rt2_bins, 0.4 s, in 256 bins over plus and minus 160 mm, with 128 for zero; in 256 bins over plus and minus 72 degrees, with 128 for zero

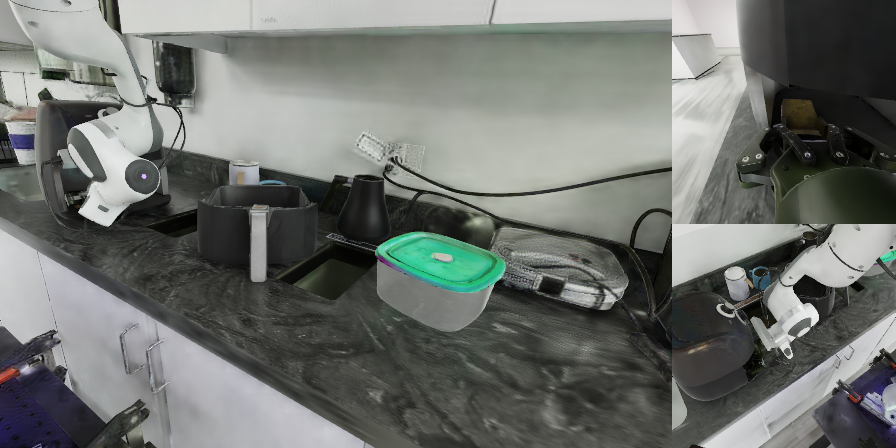R 445 429 41, 12 93 -36, 99 -13 0, 57. Camera 6 -535 336, 83 43 -35, 48 -87 8

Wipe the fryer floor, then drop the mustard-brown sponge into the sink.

0 127 125 125 128 128 128 206
